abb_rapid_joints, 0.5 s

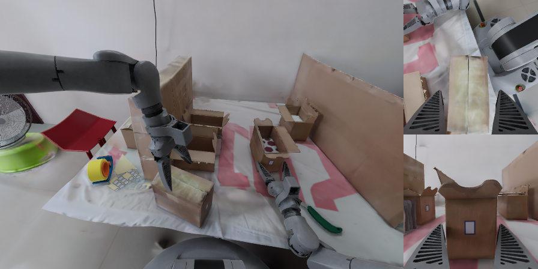R joints -38 -49 -73 -70 48 56 -37, 586 -315 71, 100 -2 0, -2 -100 -1, 119. L joints -53 57 107 -121 -27 32 -69, 408 101 209, -11 -23 -97, -90 44 0, 119. Base. Camera 45 26 669, 79 0 -62, 1 -100 1
T_ROB_R: MoveAbsJ [-37.9,-49.0,-72.6,-70.5,47.6,55.5,-36.8], vmax, fine, tool0;
T_ROB_R: g_MoveTo 118.9;
T_ROB_L: MoveAbsJ [-52.5,57.1,107.2,-120.6,-26.5,31.5,-68.9], vmax, fine, tool0;
T_ROB_L: g_MoveTo 118.7;
Set_base [0.0,0.0,0.0];

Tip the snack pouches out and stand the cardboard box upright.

T_ROB_R: MoveAbsJ [-36.2,-47.4,-72.4,-68.0,49.6,54.8,-34.4], vmax, fine, tool0;
T_ROB_R: g_MoveTo 117.8;
